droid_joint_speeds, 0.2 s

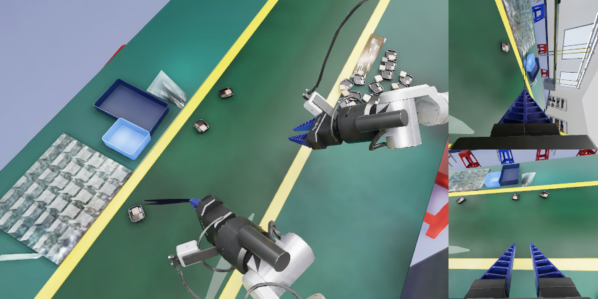R joints -18 -41 32 -122 -4 68 -36, 445 -187 109, 76 6 -65, 2 -100 -7, 34. L joints -22 15 -7 -99 16 47 6, 564 132 154, 85 -22 -48, 43 -25 87, 2. Camera 343 367 925, 25 -44 -86, -87 -50 0

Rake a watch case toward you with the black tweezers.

[0.25, 0.02, -0.02, 0.00, 0.40, -0.12, -0.03, 0.66, -0.43, -0.01, 0.15, 0.59, -0.03, -0.10, -0.42, 1.00]
